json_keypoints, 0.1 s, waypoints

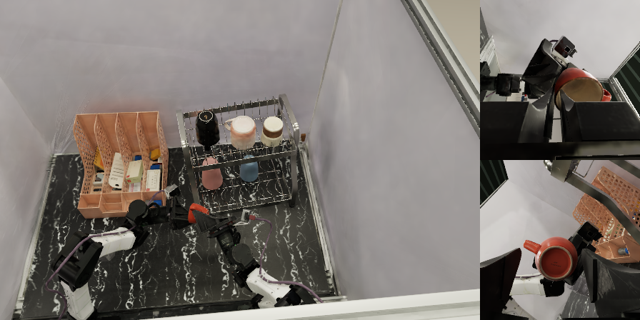R 265 -109 297, 86 38 34, 44 -20 -88, 88. L 267 -83 258, 4 -99 9, 22 10 97, 5. Camera -320 -183 1419, 57 -5 -82, -8 -100 0
{"right": {"points": [162.1, -154.0, 256.3, 241.7, -98.1, 345.0, 289.0, -119.6, 250.0]}, "left": {"points": [262.3, 36.4, 246.8, 269.9, -81.7, 270.2, 264.4, -84.2, 245.6]}}

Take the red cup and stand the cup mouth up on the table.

{"right": {"points": [144.3, -176.1, 239.6, 224.3, -117.3, 326.0, 270.8, -140.6, 230.6]}, "left": {"points": [266.2, 45.9, 243.6, 270.8, -73.5, 258.2, 267.6, -74.4, 238.5]}}
